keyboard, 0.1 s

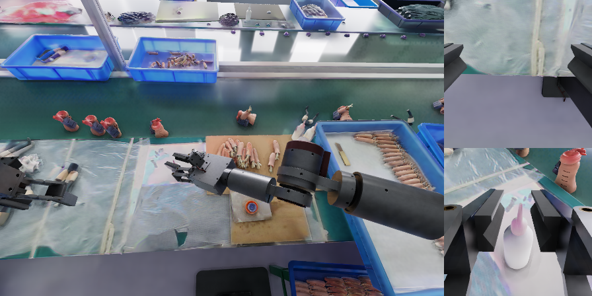R -122 481 252, -75 48 45, 51 1 86, 23. L -352 412 106, 2 100 3, 100 -3 8, 82. Camera 563, 4 85 53, 100 -4 0

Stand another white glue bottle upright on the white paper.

R> d1 r4 w2
